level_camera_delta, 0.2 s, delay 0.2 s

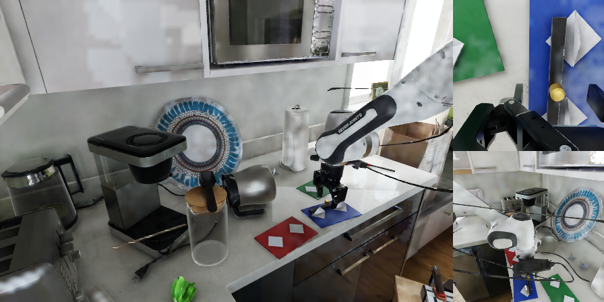R 354 542 797, -1 100 3, 36 3 -93, 71. Camera 576, -1 38 92, 100 3 0

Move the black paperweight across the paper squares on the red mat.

R503502499496500499501
